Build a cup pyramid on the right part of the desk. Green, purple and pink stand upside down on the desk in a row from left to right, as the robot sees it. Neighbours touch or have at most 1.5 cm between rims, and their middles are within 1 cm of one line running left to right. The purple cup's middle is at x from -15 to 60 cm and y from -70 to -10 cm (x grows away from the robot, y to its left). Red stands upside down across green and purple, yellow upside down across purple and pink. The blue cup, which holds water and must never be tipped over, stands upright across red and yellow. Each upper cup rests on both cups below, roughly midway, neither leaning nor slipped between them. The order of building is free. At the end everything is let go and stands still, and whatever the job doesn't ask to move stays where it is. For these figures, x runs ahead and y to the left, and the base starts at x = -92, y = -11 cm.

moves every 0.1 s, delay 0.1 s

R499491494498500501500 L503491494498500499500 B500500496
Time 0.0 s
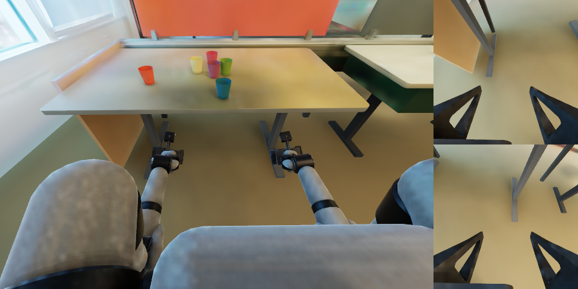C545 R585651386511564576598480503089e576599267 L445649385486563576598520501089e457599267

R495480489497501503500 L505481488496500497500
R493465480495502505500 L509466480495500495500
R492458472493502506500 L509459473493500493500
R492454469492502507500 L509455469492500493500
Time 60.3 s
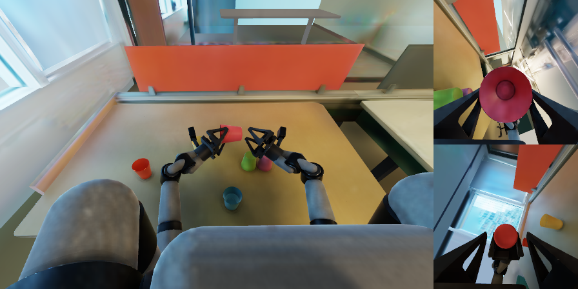C546 R529608369426478563500595532075e567611256 L510608368573478565501405467074e475612254

hold
R492499501
R485498501
R475497500
R471497501
R477498501
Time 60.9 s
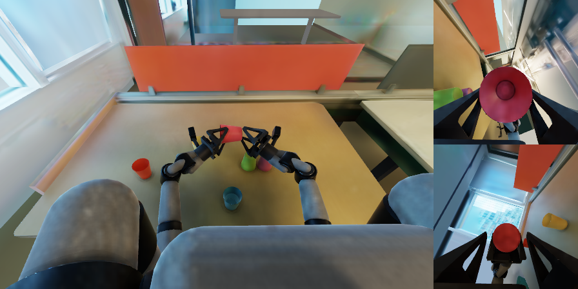C546 R523608369426478563500595532075e564611255 L510608368573478565501405467074e475612254

R486499500
R495500500500500500495
R498500500500500500495
R499500500500500500490
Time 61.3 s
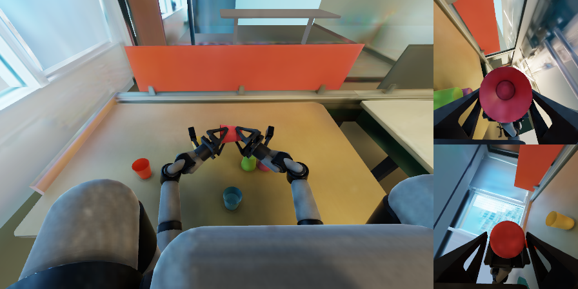C546 R518608369426478563500595532073e561611255 L510608368573478565501405467074e475612254

R499499500500500500490
R499500501500500500490
R499499500500500500490
R499499500500500500490
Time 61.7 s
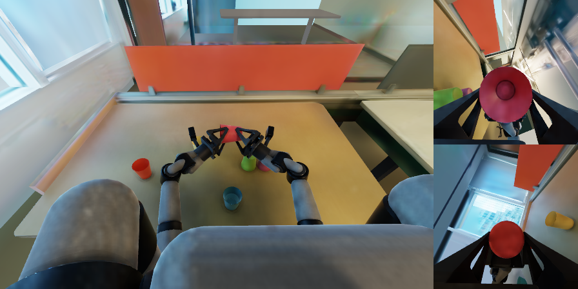C546 R518608369426478563500595532061e561611255 L510608368573478565500405467074e475612254

R499499500500500500495
R499499500500500500495
R499499500500500500495 L500500500500500500516
R499499500500500500505 L500500500500500500516
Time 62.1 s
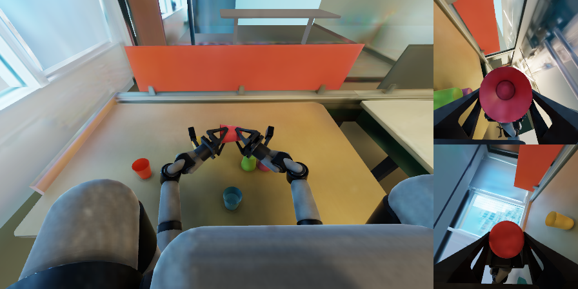C546 R517608369426478563500595532060e561611255 L510608368573478565500405467076e475612254

L500500500500500500511
hold
hold
hold
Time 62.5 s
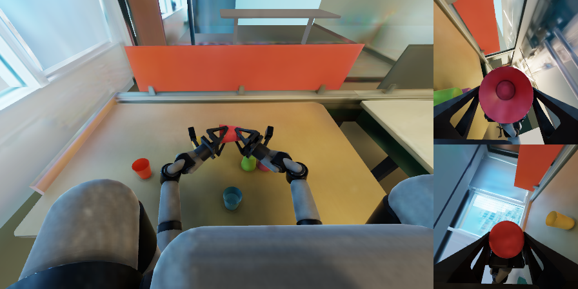C546 R517608369426478563500595532060e561611255 L510608368573478565500405467088e475612254

hold
R505499500 L493499500
R509499500 L486499500
R516500500500499496500 L475500499500500504500
R522500501501498492500 L468501498500500507500
R527499503502498486500 L464504497500500513500
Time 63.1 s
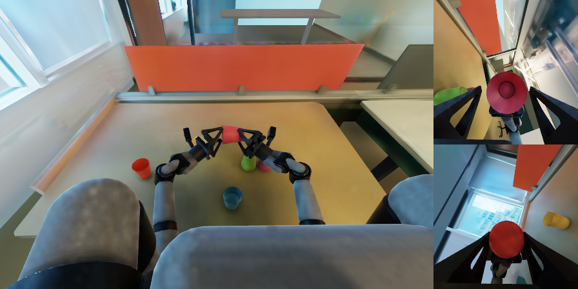C546 R520608369425480563501595532060e562611255 L505610368573480566502405468088e473611254

R528497504503498482500 L466505495500500516500
R519497502502498487500 L478502496500500512500
R520499503501498487500 L478507496499500513500
R524500503501498484500 L474511494499500515500
